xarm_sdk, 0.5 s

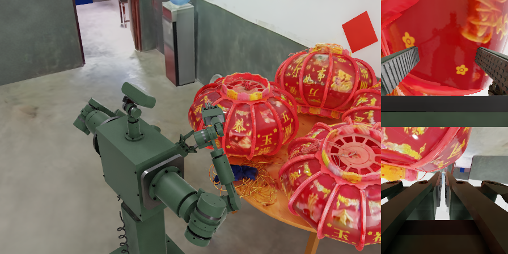R 548 133 396, 54 81 -24, -84 52 -14, 5. L 592 240 135, 78 -29 56, -52 20 83, 84. Base. Head 0 34. Camera -479 -972 1298, 53 64 -56, 77 -64 0
right.set_servo_cartesian([548.5, 133.1, 395.9, -150.1, 74.0, -93.0])
right.set_gripper_position(51)
left.set_servo_cartesian([592.2, 240.5, 135.3, 56.3, 0.2, 69.1])
left.set_gripper_position(842)
base.move(0.0, 0.0, 0.0)
head.move(0.0, 33.7)

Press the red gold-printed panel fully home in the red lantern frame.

right.set_servo_cartesian([571.4, 132.2, 412.8, -152.2, 74.8, -96.4])
right.set_gripper_position(61)
left.set_servo_cartesian([592.8, 241.5, 135.4, 56.3, 0.3, 69.2])
left.set_gripper_position(850)
base.move(0.1, 0.0, 0.0)
